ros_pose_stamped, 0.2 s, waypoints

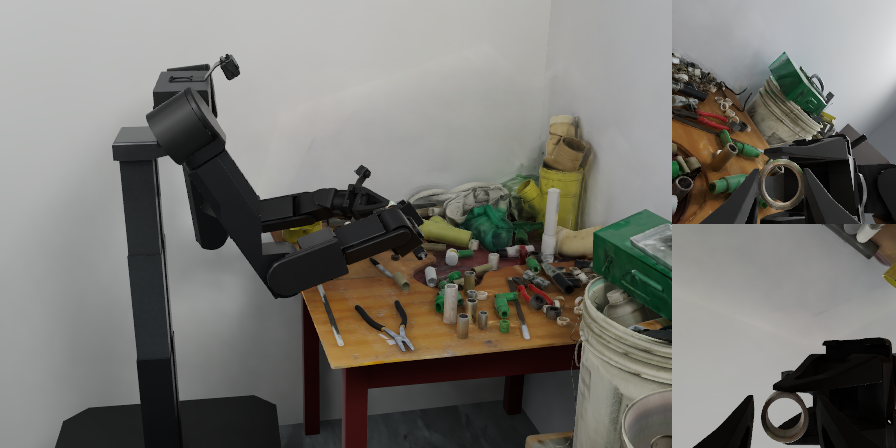R 472 6 175, 3 100 6, -81 6 -58, 37. L 462 24 183, 79 -60 13, -52 -54 67, 26. Camera 84 -1758 797, 13 93 -34, 99 -14 0
right_pose: {position: {x: 0.4723, y: 0.0062, z: 0.1752}, orientation: {x: -0.604, y: 0.320, z: 0.324, w: 0.654}}
right_gripper: {position: 0.0373}
left_pose: {position: {x: 0.4624, y: 0.0240, z: 0.1826}, orientation: {x: 0.659, y: 0.031, z: 0.578, w: 0.480}}
left_gripper: {position: 0.0257}

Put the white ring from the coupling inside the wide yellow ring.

right_pose: {position: {x: 0.4744, y: -0.0299, z: 0.1710}, orientation: {x: -0.633, y: 0.320, z: 0.308, w: 0.635}}
right_gripper: {position: 0.0411}
left_pose: {position: {x: 0.4524, y: 0.0344, z: 0.1814}, orientation: {x: 0.661, y: 0.030, z: 0.577, w: 0.478}}
left_gripper: {position: 0.0205}
